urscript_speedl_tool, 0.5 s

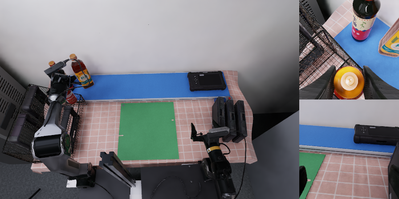R 243 801 336, -12 25 96, 99 -3 13, 100. L -453 712 506, -44 79 42, 72 3 69, 31. Camera 965, -2 86 51, 100 2 0

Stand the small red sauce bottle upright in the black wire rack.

speedl(in_tool([0.000, 0.000, 0.000, 0.00, 0.00, 0.00]), a=5) # right
rq_move(0) # right
speedl(in_tool([-0.062, 0.002, 0.074, -0.02, -0.01, 0.01]), a=5) # left
rq_move(255) # left
